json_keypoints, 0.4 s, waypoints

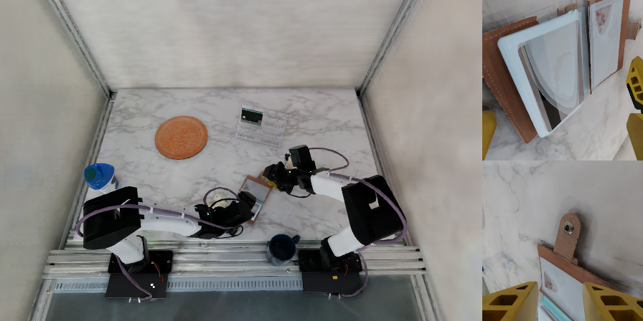R 284 -115 42, 32 63 -71, -32 -64 -70, 31. L 161 -29 42, 52 -43 -74, 57 -47 68, 92. Camera -173 -10 954, 51 -1 -86, -1 -100 1
{"right": {"points": [245.7, -190.3, 127.1, 291.6, -98.7, 59.7, 275.6, -130.9, 24.1]}, "left": {"points": [98.3, 22.5, 130.4, 192.2, -55.8, 79.7, 129.1, -3.1, 4.3]}}

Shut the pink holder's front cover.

{"right": {"points": [240.7, -190.7, 112.5, 284.6, -100.7, 41.9, 267.9, -133.1, 7.8]}, "left": {"points": [98.1, 22.0, 129.7, 193.5, -56.1, 80.9, 129.8, -4.4, 3.7]}}
